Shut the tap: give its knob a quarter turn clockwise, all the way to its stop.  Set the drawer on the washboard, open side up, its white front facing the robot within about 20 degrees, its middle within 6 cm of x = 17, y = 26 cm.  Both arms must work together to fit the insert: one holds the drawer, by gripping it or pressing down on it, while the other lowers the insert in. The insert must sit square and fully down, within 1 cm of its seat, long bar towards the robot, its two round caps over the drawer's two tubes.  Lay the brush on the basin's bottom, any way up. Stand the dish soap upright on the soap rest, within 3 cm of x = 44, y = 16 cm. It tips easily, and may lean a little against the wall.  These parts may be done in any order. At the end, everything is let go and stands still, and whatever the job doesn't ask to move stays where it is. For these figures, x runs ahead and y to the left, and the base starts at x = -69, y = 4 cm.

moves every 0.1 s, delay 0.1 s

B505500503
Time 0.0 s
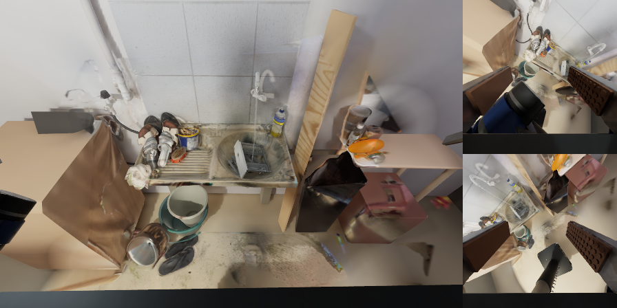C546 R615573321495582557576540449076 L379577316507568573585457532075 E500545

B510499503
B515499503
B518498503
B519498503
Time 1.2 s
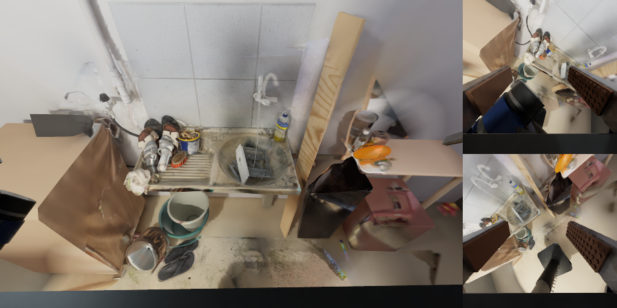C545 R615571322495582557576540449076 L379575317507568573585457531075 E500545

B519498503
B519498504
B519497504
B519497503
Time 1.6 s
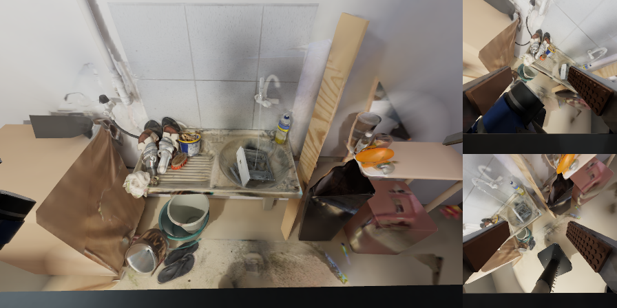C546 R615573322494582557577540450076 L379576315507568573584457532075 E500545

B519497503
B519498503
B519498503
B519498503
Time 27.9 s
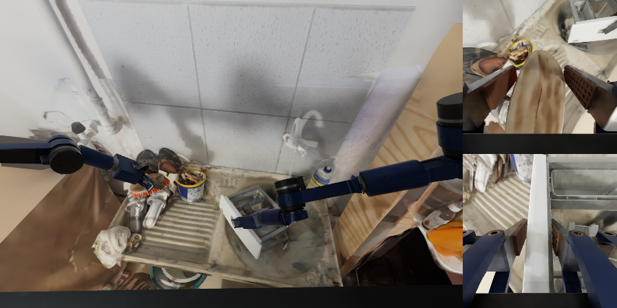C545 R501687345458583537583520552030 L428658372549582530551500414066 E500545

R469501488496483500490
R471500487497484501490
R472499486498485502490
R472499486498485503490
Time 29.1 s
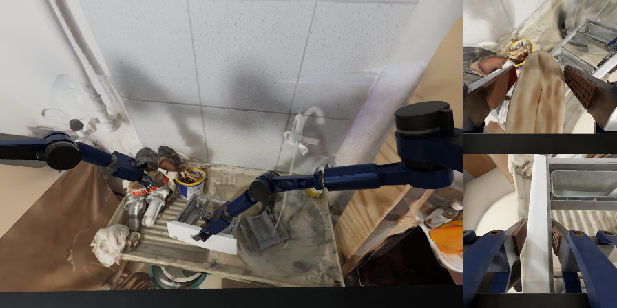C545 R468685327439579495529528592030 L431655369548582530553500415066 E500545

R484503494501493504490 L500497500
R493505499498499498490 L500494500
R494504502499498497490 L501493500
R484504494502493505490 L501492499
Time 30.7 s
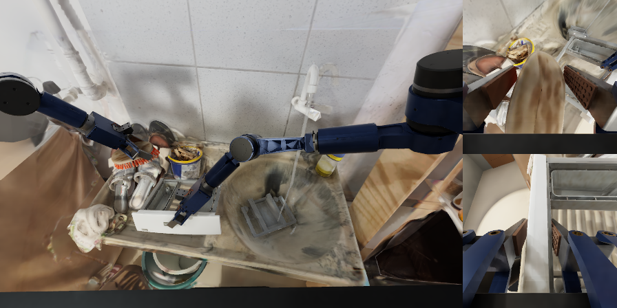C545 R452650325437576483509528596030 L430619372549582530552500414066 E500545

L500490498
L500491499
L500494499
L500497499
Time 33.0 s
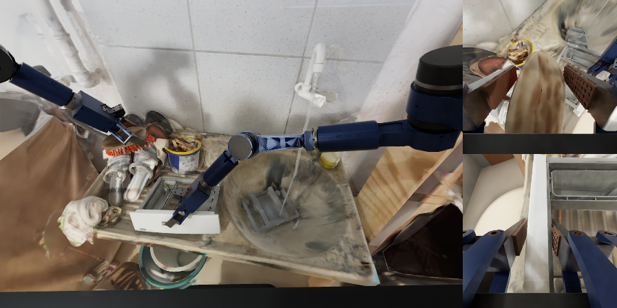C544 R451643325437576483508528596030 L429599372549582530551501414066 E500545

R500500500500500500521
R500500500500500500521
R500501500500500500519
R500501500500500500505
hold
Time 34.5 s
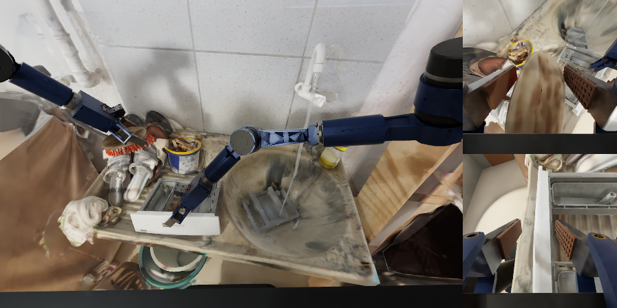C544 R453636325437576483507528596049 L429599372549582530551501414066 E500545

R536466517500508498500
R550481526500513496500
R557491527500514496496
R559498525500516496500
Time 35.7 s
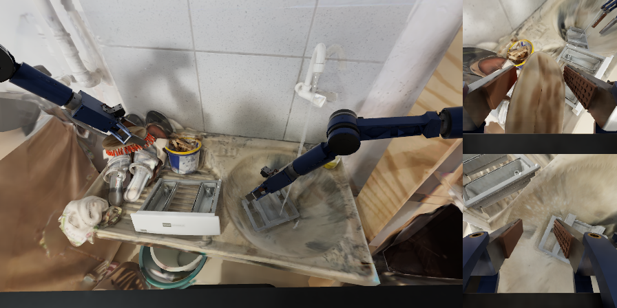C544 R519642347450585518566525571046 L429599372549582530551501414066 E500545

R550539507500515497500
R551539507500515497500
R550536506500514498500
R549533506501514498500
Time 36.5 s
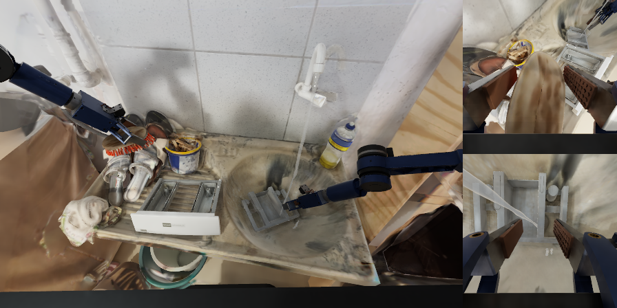C544 R554668353464587535588520542046 L429599372549582530551501414065 E500545

hold
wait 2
R498507502499501500500
R495514504
R493520506
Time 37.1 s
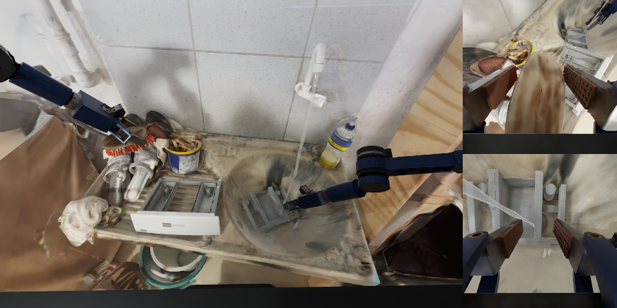C544 R554670354465587535589520541046 L429599372549582530551501414065 E500545

R492524507498500500500
R492522506
R492520506
R493517505
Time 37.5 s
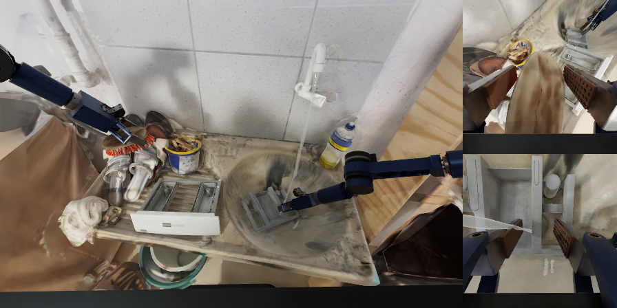C544 R551679357465588533589520540046 L429599372549582530551501414065 E500545

R494514504
R496508502500500499460
R499502500500500499460
R499500500500500500468
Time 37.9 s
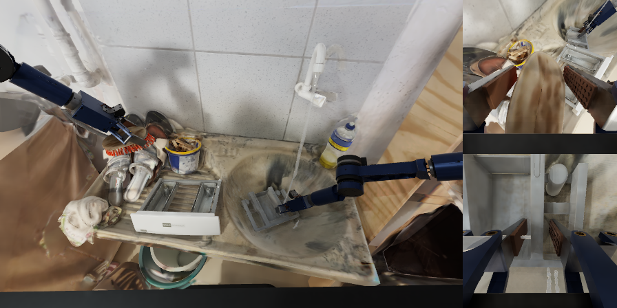C544 R549684358465588533589520541025 L429599372549582530551501414065 E500545

R500501500500500500485
R500500500500500500485
R500500500500500500485
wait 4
R500490500
R500479500
R500466501
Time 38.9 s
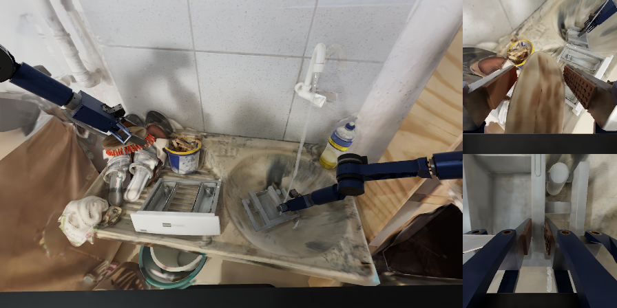C544 R549681358466588533589520541016 L429599372549582530551501414065 E500545

R501456501
R501452502
R501452503
R504452500500501500490 L509502497
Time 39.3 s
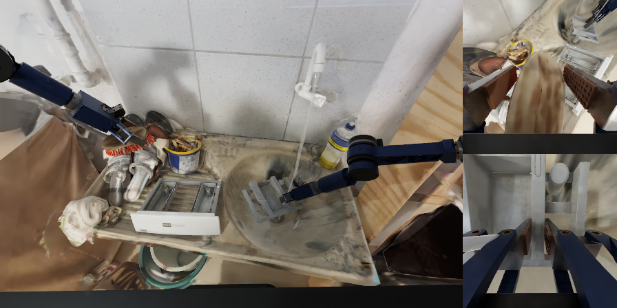C544 R549662358466588533589520541016 L429599372549582530551501414065 E500545

R508451497500502499490 L518503494
R519455492499504497490 L529506490
R527458487498506496490 L537508489
R535464482498508494490 L539508487
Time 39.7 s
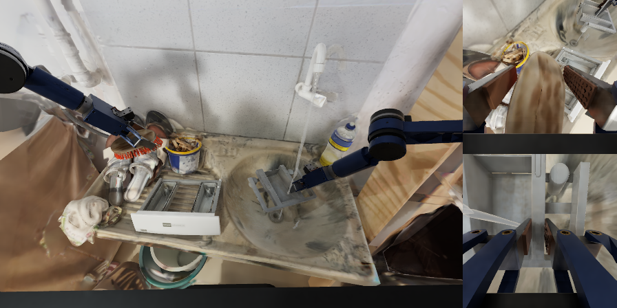C544 R555643354470590532592518536016 L438601369548582530553500415065 E500545

R540469478498508493490 L539508487
R541471477497509494490 L539508487
R542472478497510494490 L539508487499501501490
R541473478497509493490 L539508487
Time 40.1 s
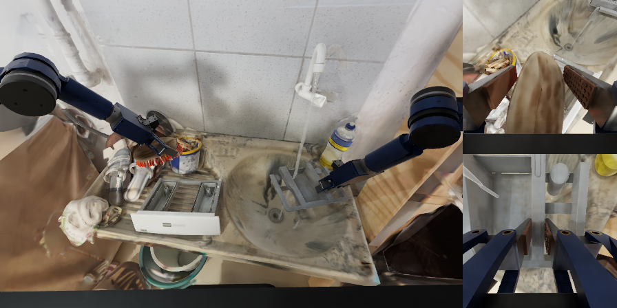C544 R573629344484594531597509523016 L455604364548582529553500415065 E500545

R540473478497509493490 L540508487
R529479484498507496490 L539509487
R520485490499504497490 L539509487
R510493496 L539508487
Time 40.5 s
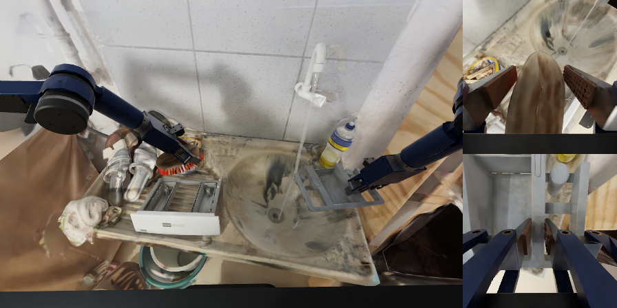C544 R587620336494596528599502512016 L470607360548583529552499415065 E500545

R501498500 L540508487
L540508487
L539508486
L531507489
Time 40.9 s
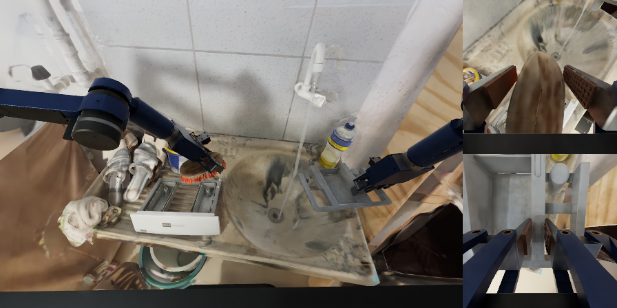C544 R589618335497596527599500510016 L489610354548583529552499415065 E500545

L524505491
L513503495
L503501499
hold
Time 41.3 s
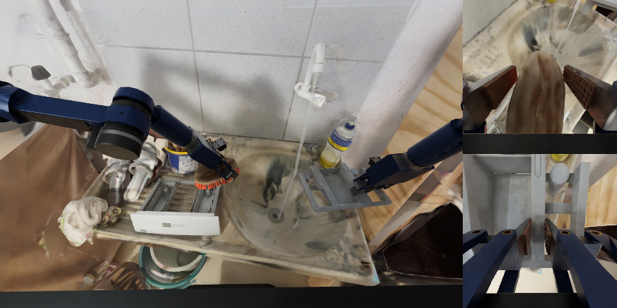C544 R589618335497596527599500511016 L498612351548583528551499414065 E500545

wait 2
L511506500
L521512501
L536519501
L548525502
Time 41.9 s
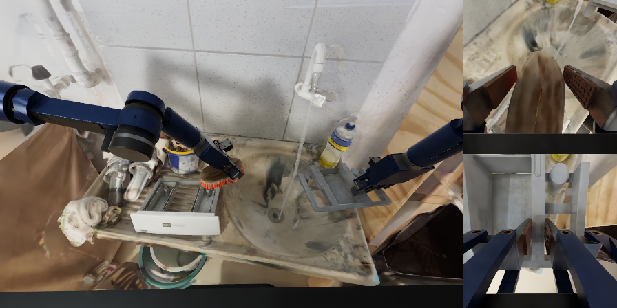C544 R589618335497596527599500511016 L504615353548583529552500415065 E500545

L552529500
L553529500
L550533500
L547538500
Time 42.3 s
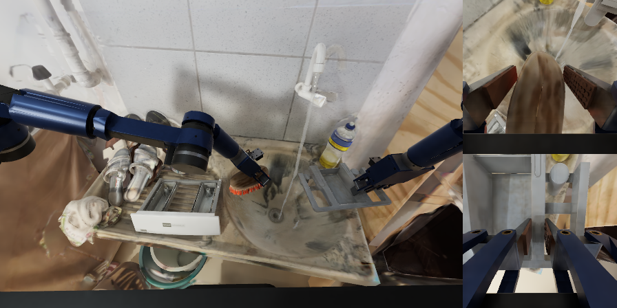C544 R589618335497596527599500511016 L526627355548583529552500415065 E500545

L539546499
L532551499
L521556499
L513559498
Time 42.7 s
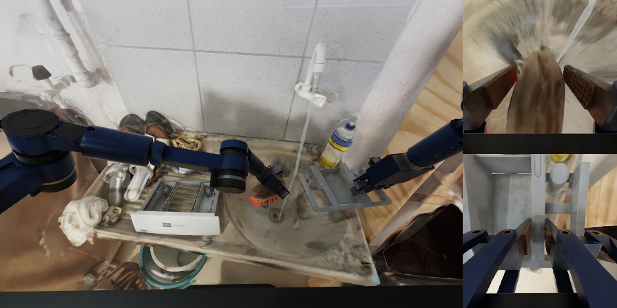C544 R589618335497596527599500511016 L542646357548583529552500415065 E500545

L508560499
L507560499
L505554499
L504546498
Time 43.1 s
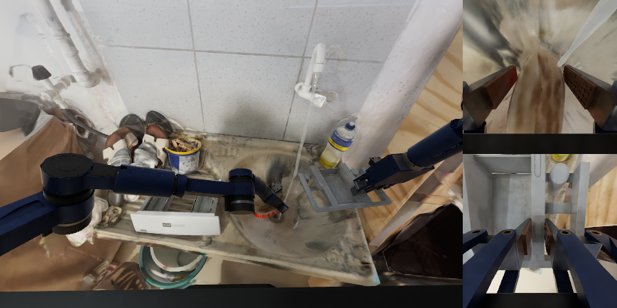C544 R589618335497596527599500511016 L545671358548583529552500414065 E500545

L502533497
L501522496
L501511498
L500503499
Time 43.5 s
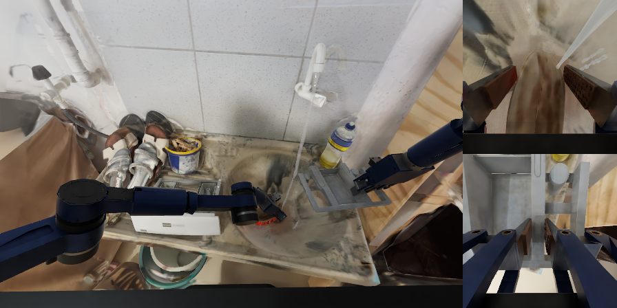C544 R589618335497596527599500511016 L546683358548583529551500414065 E500545

hold
hold
L500501500500499500514
L500501500500499500511
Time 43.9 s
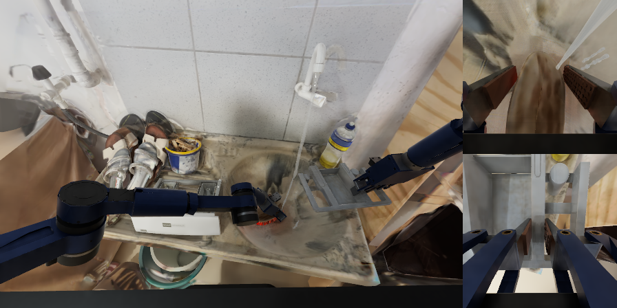C544 R589618335497596527599500511016 L547684358548582529551501414065 E500545

L500500500500500500509
hold
hold
hold
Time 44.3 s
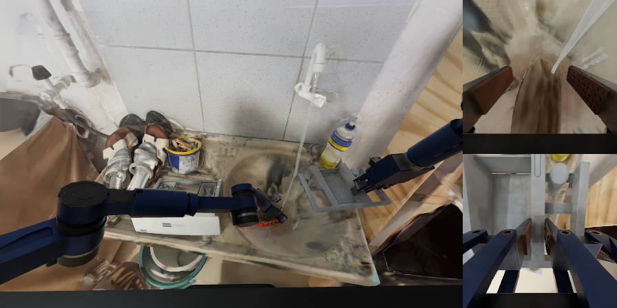C544 R589618334497596527599500511016 L547684357548582529552500415074 E500545

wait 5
L495492497
L490484494
L486475494
L485466494
L490452497
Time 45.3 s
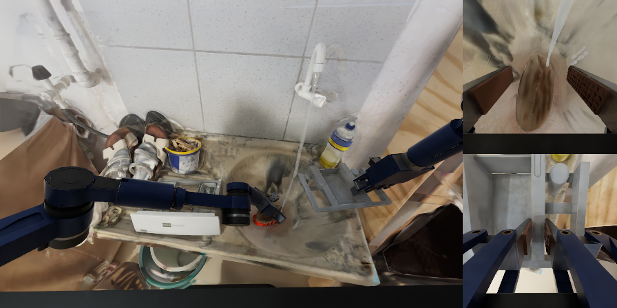C544 R589618335497596527599500511016 L542676353548583528552499415074 E500545

L495440500
L497434501
L498432501
L494433502498496500500
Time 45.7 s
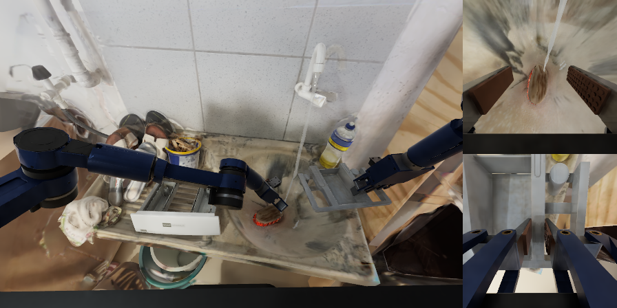C544 R589618335497596527599500511016 L540650352548583528552499414074 E500545

L488435503495492501500
L478457505490484501500
L470478506486477501500
L467492506484475501493
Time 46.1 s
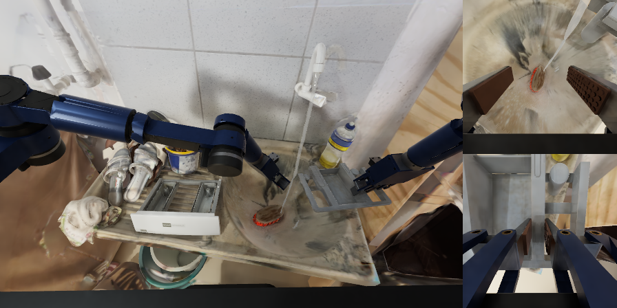C544 R589618335497596527599500511016 L532629353542587526568490427074 E500545

L466498506483474501493
L465500506483474502491
L465500506483474501500
L465500505482474501495
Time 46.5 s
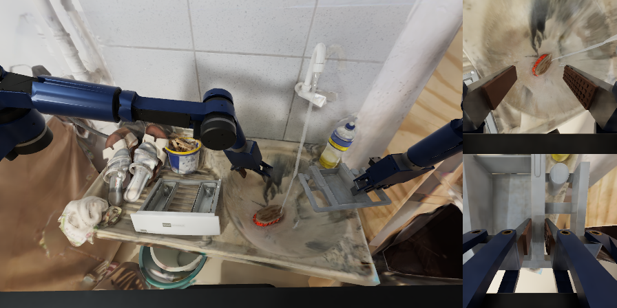C544 R589618335497596527599500511016 L517628354531594516590476465065 E500545

L465501506482473502500
L466501506483473501494
L465501505483474501495
L464500506482474501493
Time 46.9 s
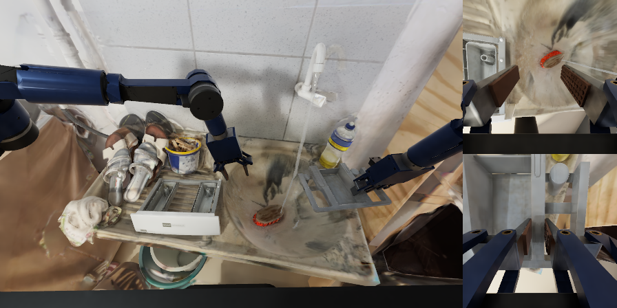C544 R589618335497596527599500511016 L501628356526597501596474511059 E500545

L465501506482473501500
L465501506482473502494
L465501505483474501500
L465501505483473501494
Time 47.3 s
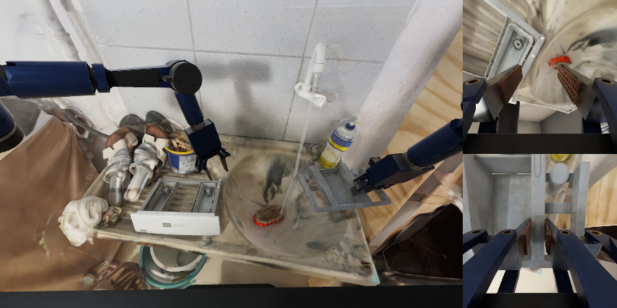C544 R589618334497596527599500511016 L486628358527595485582486555052 E500545

L464501506482473502500
L466501506482474501494
L466501506483474501500
L470501505486478501495
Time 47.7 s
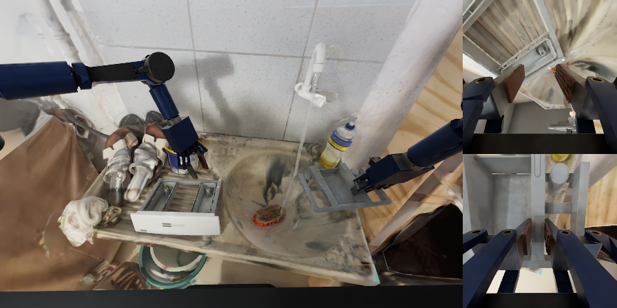C544 R589618334497596527599500511016 L471629360535589471553507585045 E500545

L475501504488482501500
L482501503491487501500
L489501502494491500500
L495501501497496500500
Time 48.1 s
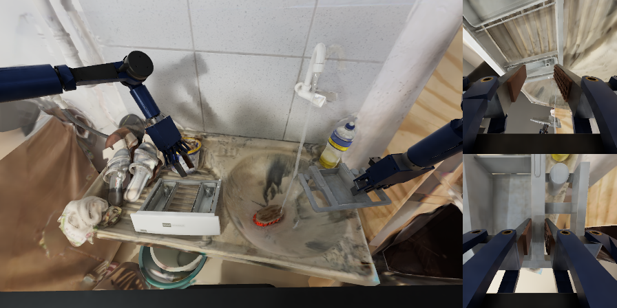C544 R589618334497596527599500511016 L461629361542584466531522593041 E500545

hold
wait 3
B498504505
B495508510
B492512513
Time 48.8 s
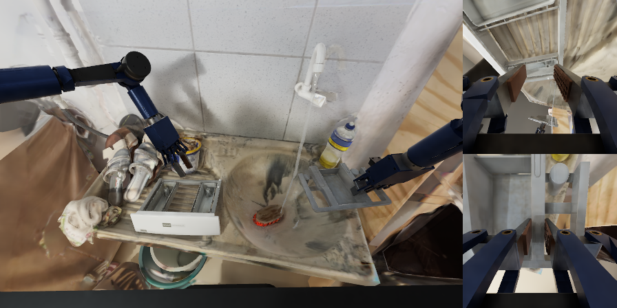C544 R589618335497596527599500511016 L460629362542584466528524593041 E500545

B490515517
B490516518
B490516519
B490516519
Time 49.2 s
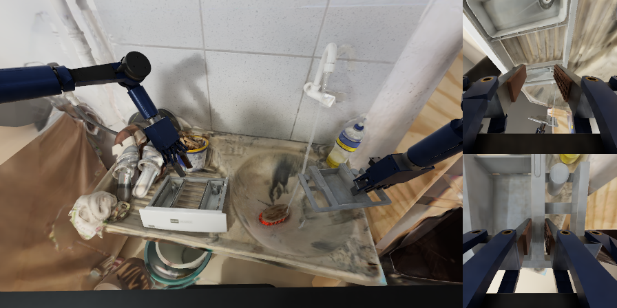C545 R589620331497596527600500509016 L460631360542584465530524593041 E500545

B489515519
B489515519
B489515519
B489516519
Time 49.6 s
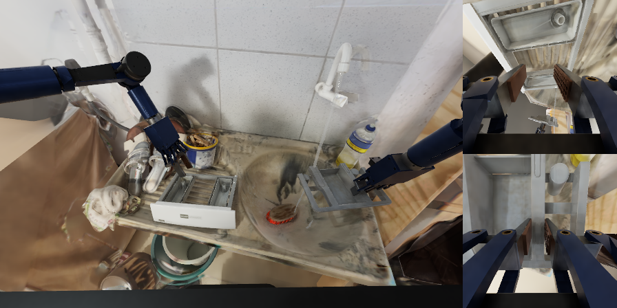C545 R591623330497596527600500510016 L462633359542584465529524593041 E500545

B490516518
B490516518
B490516518
B489516519
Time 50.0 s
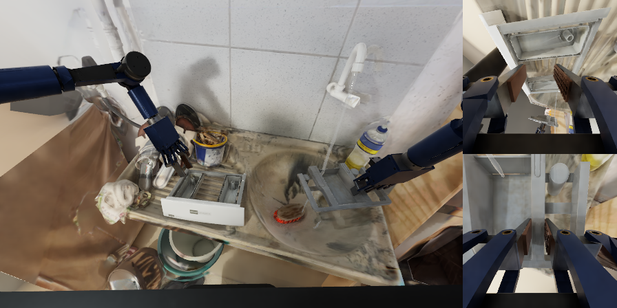C545 R592622331497596527600500509016 L463633360542584465530524593041 E500545

B489516519
B489516519
B490516519
B490516519
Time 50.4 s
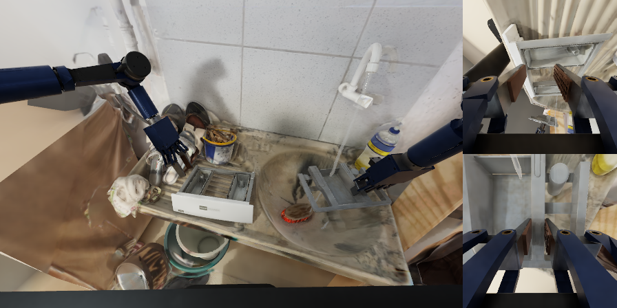C545 R591621333497596527599500511016 L462631360542584466528524593041 E500545

B490516519
B490515519
B489515519
B489515518
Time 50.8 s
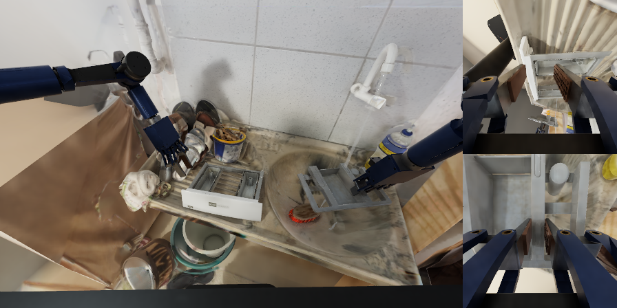C544 R592623331497596527599500511016 L463633358542584466528524593041 E500545

B489516518
B490516518
B493512513
B495508509
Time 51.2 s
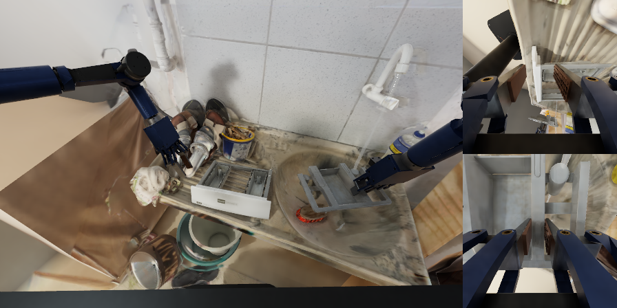C545 R585623333497596527599500510016 L456633361542584466529524593041 E500545

hold
hold
hold
hold
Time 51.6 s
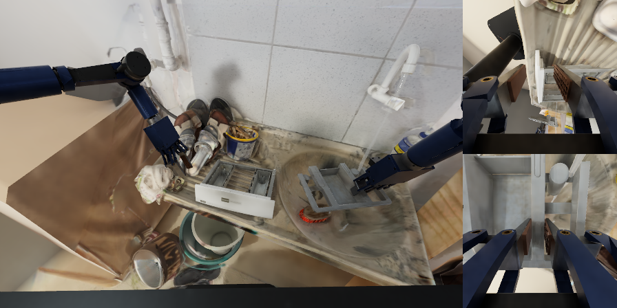C545 R586623333497596527600500510016 L457633361542584465529524593041 E500545

hold
R491501504499502500490 L502508497
R481501508498504500490 L504515493
R465500514496507500490 L505520489499499499500
R453499518494509500490 L506524488
R447500518494508500490 L506522489
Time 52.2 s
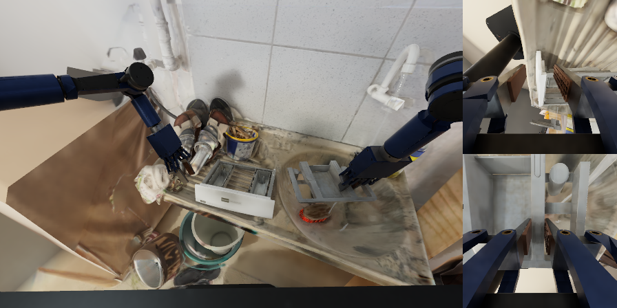C545 R575623338499597523600501499016 L459640358543583465529524593041 E500545

R446500519494509500490 L507519491
R446500519493509500490 L507516493
R447501519493509499490 L507514493
R447502519494509499490 L504508496500500500460
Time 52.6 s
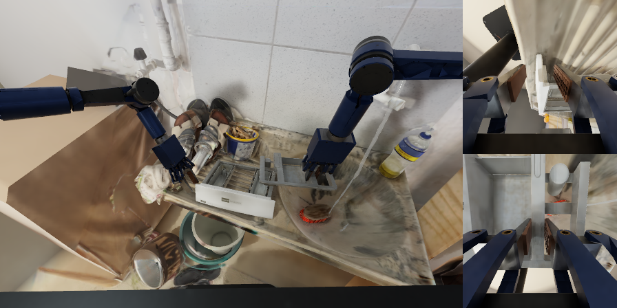C545 R553622347502599513599500484016 L461648355543583465529524593041 E500545

R446503519495509500490 L501502499500500500460
R448510518496507500490 L500500500500500500473
R450516518496505500490 L500500500500500500492
R454523516498503500490 L500501500500500500492
